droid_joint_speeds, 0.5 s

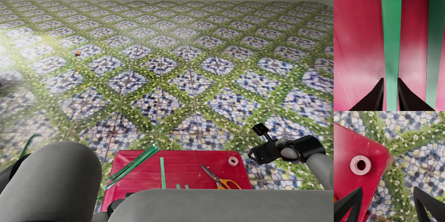R joints 23 49 10 -125 14 58 -29, 425 -317 103, 40 17 -90, 41 -91 1, 65. L joints 18 66 -51 -132 -53 51 -49, 208 178 17, -1 2 -100, -100 3 1, 17. Torso joints 505. Base. Camera 63 60 733, 69 1 -72, 1 -100 0

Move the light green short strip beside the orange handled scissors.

[0.00, 0.00, 0.00, 0.00, 0.00, 0.00, 0.00, 0.27, 0.01, 0.01, 0.01, -0.04, 0.02, -0.02, 0.03, 0.69, 0.000, 0.000, 0.000, 0.000]
